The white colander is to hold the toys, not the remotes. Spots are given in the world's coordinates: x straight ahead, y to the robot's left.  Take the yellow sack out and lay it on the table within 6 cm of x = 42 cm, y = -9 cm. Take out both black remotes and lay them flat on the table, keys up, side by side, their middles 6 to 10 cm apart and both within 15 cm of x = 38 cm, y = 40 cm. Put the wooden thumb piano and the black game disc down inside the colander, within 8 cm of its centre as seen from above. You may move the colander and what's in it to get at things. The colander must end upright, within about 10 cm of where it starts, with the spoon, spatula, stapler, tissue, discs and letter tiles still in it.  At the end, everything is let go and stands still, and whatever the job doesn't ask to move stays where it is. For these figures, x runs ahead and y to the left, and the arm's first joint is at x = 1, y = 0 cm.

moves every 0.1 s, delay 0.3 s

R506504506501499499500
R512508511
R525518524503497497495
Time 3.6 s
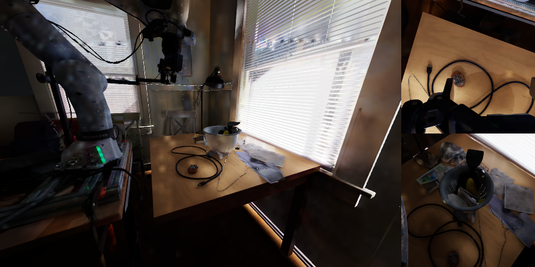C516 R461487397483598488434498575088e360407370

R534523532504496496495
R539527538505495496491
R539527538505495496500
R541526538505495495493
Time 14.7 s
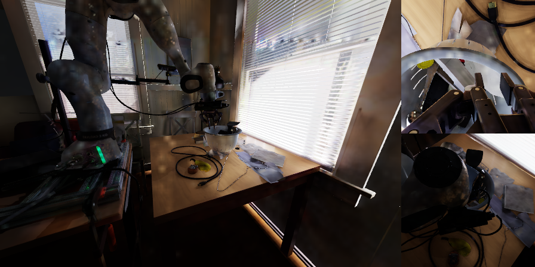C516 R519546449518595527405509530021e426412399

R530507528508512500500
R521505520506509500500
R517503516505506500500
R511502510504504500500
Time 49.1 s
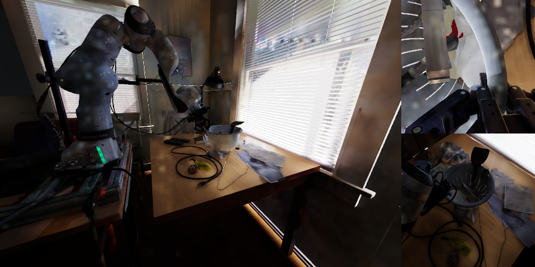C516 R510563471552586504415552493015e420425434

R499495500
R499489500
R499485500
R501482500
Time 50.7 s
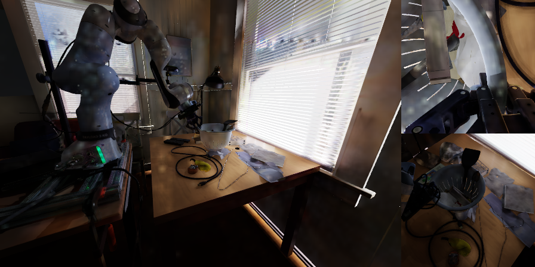C516 R495559470551586504414551493015e413418428

R503505503
R503503503
R503502502
R501502501
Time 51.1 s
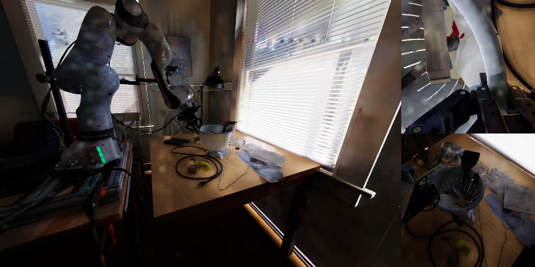C516 R496562469551586503414551493015e413419430

R501503501
R501503501500500500529
R501503501500500500529
R500503500500500500529
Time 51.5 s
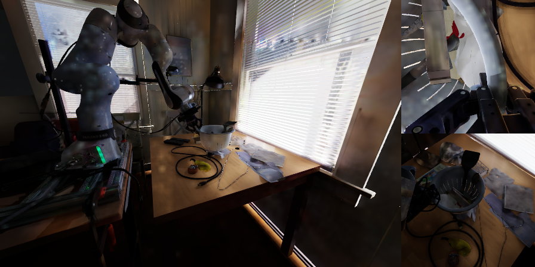C516 R496562470552585504415552493015e414420431

R499501500500500501519
R499500500500500501510
hold
hold
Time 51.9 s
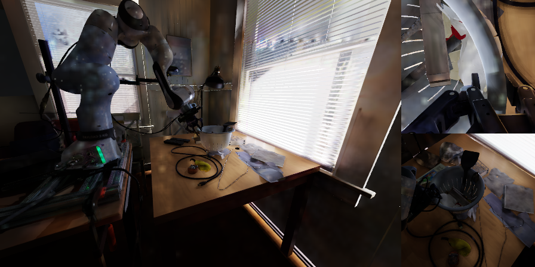C516 R497563470552585504415552493038e414421432

hold
hold
hold
hold
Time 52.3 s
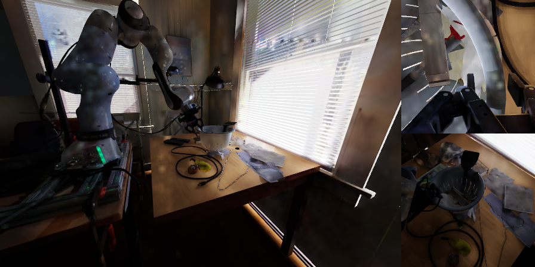C516 R496563470552586504415552493044e414421432

hold
hold
hold
hold
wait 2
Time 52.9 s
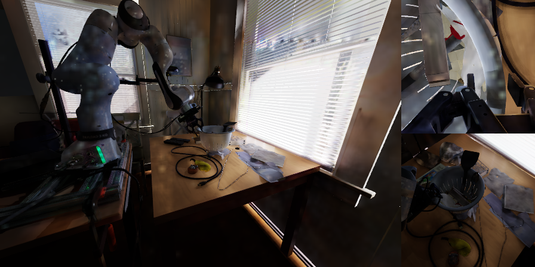C516 R496563470551586504415552493044e413420431

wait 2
R494491500
R489482499
R484472498
R483469496
R494473496502500502500
R505477494504500504500
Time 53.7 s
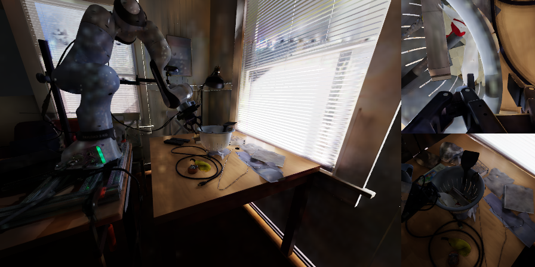C516 R493557470551586504415551493044e412416425

R521483492505501508500
R519489494505501507500
R519491497505500507500
R518491496505500506500
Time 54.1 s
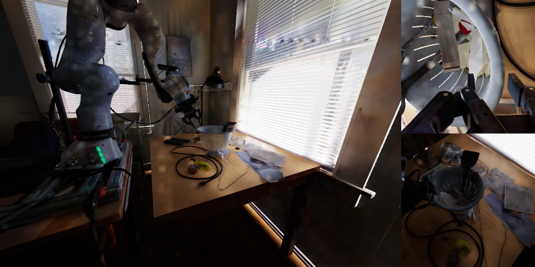C516 R493547468548587507413548496044e410409414

R523490494504500507500
R522491493505500508500
R529492491506501509500
R526492493506500508500
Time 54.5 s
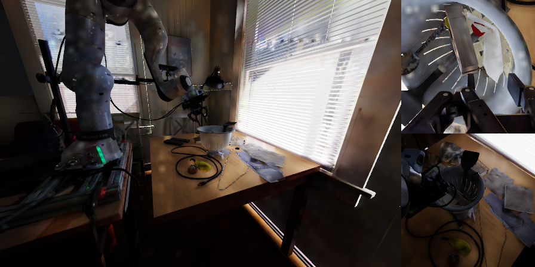C516 R502542465540590514409541500044e414409408

R536495489506500509500
R544499486508500510500
R557501480509500511500
R556501481509500511500
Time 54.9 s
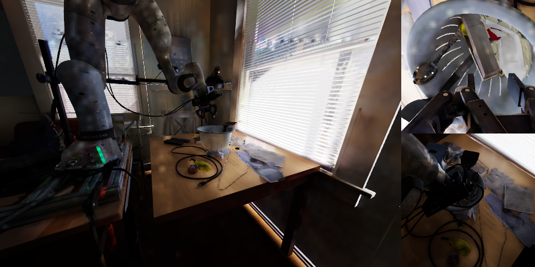C516 R514539460531593520405531504044e419409401

R553501485508500511500
R553500483508500510500
R551506485508500510500
R547511490509500510500
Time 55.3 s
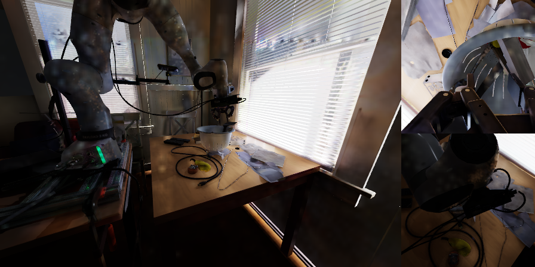C516 R535539450518593531402516508044e433416396

R540521502510496507500
R536527507512492503500
R531539515514490502500
R528546521515489501500
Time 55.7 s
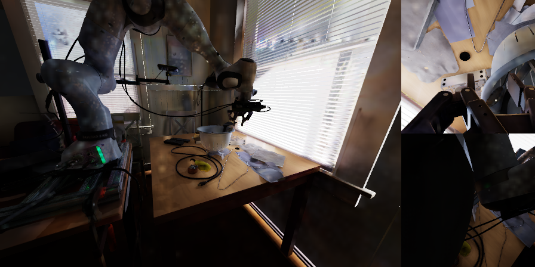C516 R555542443506591542400502509044e449430390

R521549529513490501500
R515548533511492501500
R505542537505495500500
R500540538
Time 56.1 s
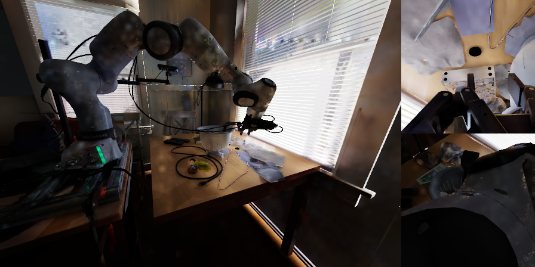C516 R568562450496579561400500493044e464457388

R494532534
R495526527
R497519515
R498514512
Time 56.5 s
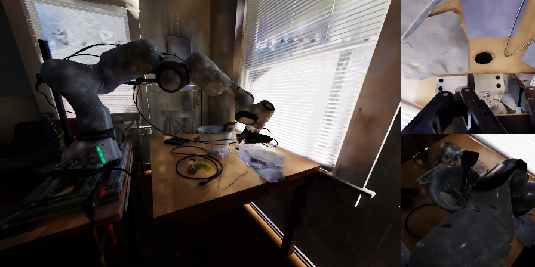C516 R568578466493576564401501488044e468477393

R499509510
R499508508
R500505503
R500503501
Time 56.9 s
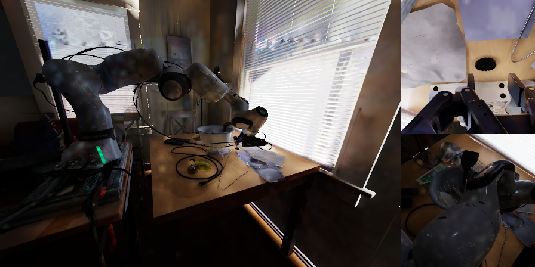C516 R567583471493576564401501488044e468483397

hold
R499502501
R499502500
R499502500
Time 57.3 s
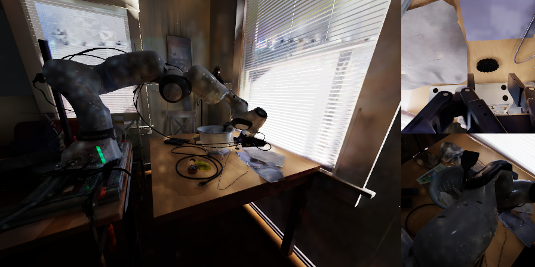C516 R567585472493576564401501488044e467485399

hold
hold
hold
hold
hold
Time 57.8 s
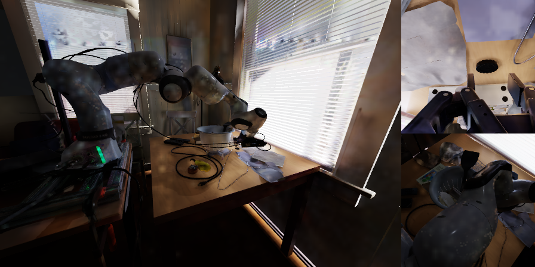C516 R567585472493577564401501489044e467485399

R499503506
R498507511
R498511516
R499511515
R500509510
R500508507
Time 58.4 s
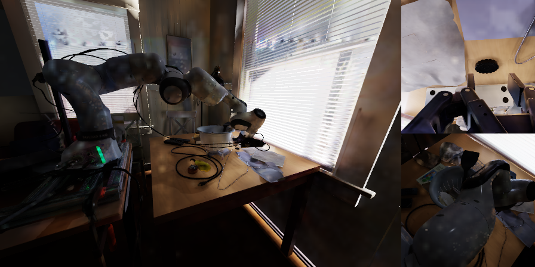C516 R566587475493577564401500488044e467487400

R501507503
R501506503
R500503501500500500460
R500500501500500500460
